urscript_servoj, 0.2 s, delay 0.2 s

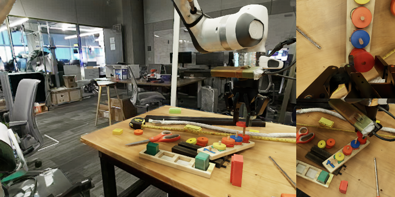R joints -3 34 -3 -94 1 124 3, 663 -68 86, -8 -2 -100, 16 99 -3, 36. Camera 63 -305 298, 63 74 -22, 76 -65 -3
servoj([-0.0529, 0.5881, -0.0475, -1.6444, 0.0097, 2.1679, 0.0576])
rq_move(143)

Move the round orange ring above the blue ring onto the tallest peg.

servoj([-0.0544, 0.5964, -0.0481, -1.6286, 0.0098, 2.1609, 0.0567])
rq_move(254)
